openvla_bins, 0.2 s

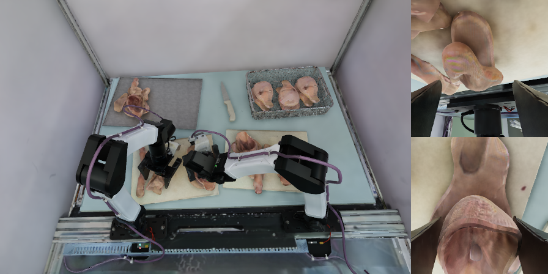R -13 117 980, -25 -17 95, 93 -33 18, 83. L -186 166 963, -3 68 74, 91 32 -26, 83. Camera 931, -6 -53 -85

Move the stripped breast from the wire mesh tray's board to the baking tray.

126 115 111 125 132 125 255 128 128 128 128 128 128 255
